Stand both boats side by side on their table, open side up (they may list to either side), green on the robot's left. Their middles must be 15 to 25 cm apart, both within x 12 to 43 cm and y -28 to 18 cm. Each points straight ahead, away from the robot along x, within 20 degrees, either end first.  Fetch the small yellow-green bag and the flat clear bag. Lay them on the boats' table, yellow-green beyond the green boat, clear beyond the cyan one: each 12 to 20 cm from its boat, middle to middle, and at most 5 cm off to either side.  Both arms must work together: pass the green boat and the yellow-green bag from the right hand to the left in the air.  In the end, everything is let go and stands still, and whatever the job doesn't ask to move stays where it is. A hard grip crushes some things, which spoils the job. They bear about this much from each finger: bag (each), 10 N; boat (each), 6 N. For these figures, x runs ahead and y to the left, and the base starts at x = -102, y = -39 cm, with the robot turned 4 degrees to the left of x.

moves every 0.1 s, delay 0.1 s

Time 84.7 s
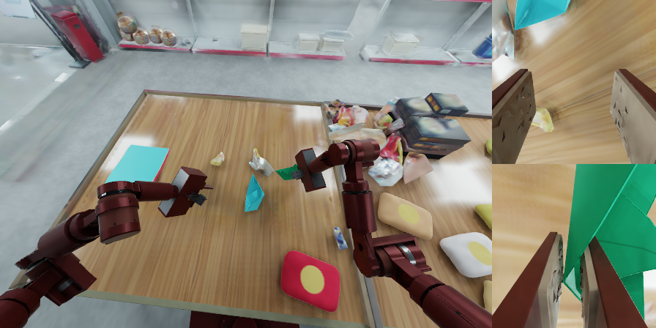C558 R550656332496596529476471593007e577622254 L463641308543583534449554433037e377615255 E500558

R429496507512484504500e500500504
R422499499511482505500e500499506
R420503490510481505500e501499506
R426508481507482506500e502499506
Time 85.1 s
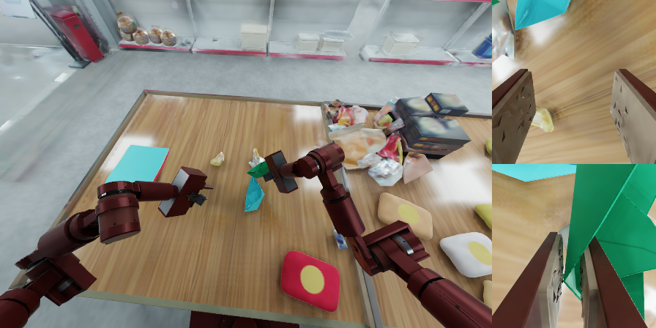C558 R518655333481589542457454577007e577622256 L463641308543583534449554433037e377615255 E500558

R436512475505485506500e503499505
R449514474503487505500e503499505
R464512478501490504500e502499504
R480507487500495502500e501499503
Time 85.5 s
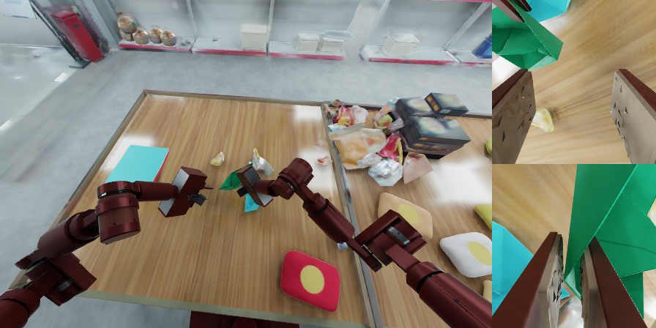C558 R492660323464583542446445563007e578621258 L463641308543583534449554433037e377615255 E500558

R493504495e500500502
hold
hold
hold
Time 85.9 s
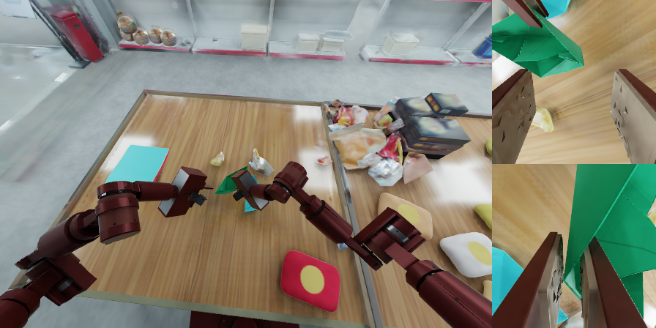C558 R489661321462583541444444562007e578621259 L463641308543583534449554433037e377615255 E500558

hold
R497490496
R494480493501500500500
R492479493e483503490
R492480494e479504486
R492484492
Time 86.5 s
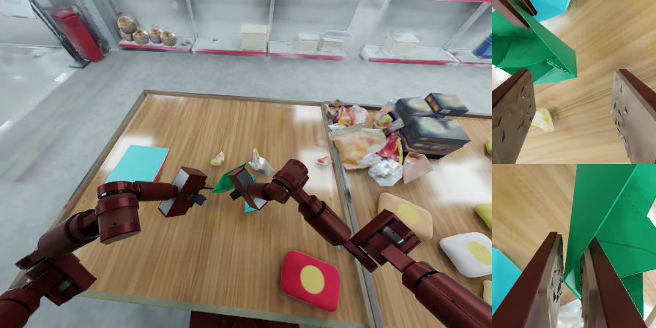C558 R487654318462582542444443561007e574621257 L463641308543583534449554433037e377615255 E500558

R493486494
R494489496e486501490
R495490496e484503486
R495492494
